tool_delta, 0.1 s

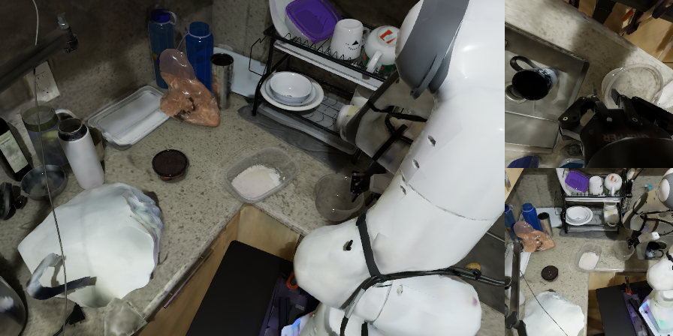R 384 791 588, -15 99 2, -97 -15 17, 39. Camera 855, 7 76 65, 100 -9 0

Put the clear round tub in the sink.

R497502505501499500501
